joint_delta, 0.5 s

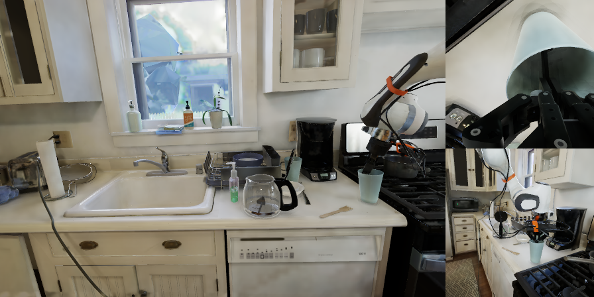R joints -35 10 7 -132 23 151 -70, 512 -247 106, 25 10 -96, -39 92 -1, 7. Camera 49 677 453, 85 -47 -23, -49 -87 -4

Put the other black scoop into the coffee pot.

R502405489546448359570493
